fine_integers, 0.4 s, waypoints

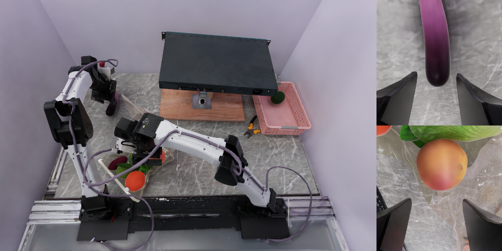R 183 105 138, 14 13 -98, 99 1 14, 67. L 489 370 78, 38 -7 -92, -13 -99 1, 53. Camera -122 8 855, 52 -3 -86, -2 -100 2
18292,10503,13807,21825,22325,3039,6738,48881,37046,7825,30330,-1980,6128,5337

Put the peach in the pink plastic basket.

18630,11420,14260,14088,27942,2812,8840,48884,37047,7861,30330,-1971,6123,5338
